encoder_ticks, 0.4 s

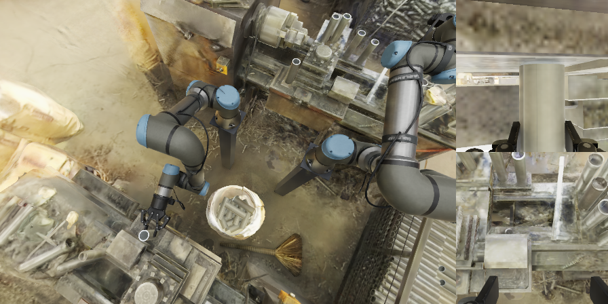R joints -73 -54 -112 -79 83 16, 370 -339 1333, 46 -1 -89, -1 -100 1, 88. L joints 98 -148 -112 70 94 179, -720 300 983, -96 -21 -19, 21 -98 0, 44. Camera -538 -6 2007, 30 16 -94, 47 -88 0
1223,1433,775,1150,2990,2232,88,3159,368,778,2840,3113,4087,44

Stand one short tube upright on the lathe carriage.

1223,1433,775,1150,2990,2232,88,3159,369,777,2838,3113,4087,10
